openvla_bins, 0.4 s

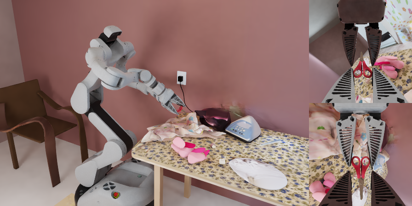R 168 40 1813, 70 63 34, 66 -75 5, 59. L 162 39 1855, 53 41 -74, -66 75 -5, 55. Base. Camera 887, 0 -94 -34

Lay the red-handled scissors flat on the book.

95 119 109 113 122 132 127 129 124 142 129 127 128 106 128 128 128
